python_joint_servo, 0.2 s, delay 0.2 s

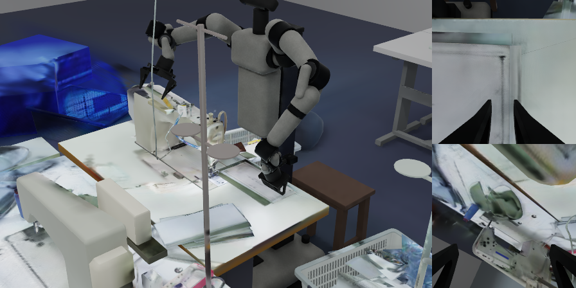R joints -33 60 -11 -141 -33 -82 -92, 395 -136 329, 56 2 -82, -53 78 -34, 89. L joints -57 64 -96 -90 -63 -57 -27, 155 320 26, -45 -1 -89, -1 100 0, 22. Camera 1355 1468 1085, -55 -70 -47, -79 62 0
right.servo_j([-0.577, 1.040, -0.184, -2.469, -0.575, -1.426, -1.608])
right.gripper.move(0.089)
left.servo_j([-1.003, 1.122, -1.675, -1.563, -1.095, -1.003, -0.475])
left.gripper.move(0.022)

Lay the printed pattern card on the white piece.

left.servo_j([-1.173, 1.214, -1.721, -1.702, -0.933, -1.074, -0.611])
left.gripper.move(0.033)
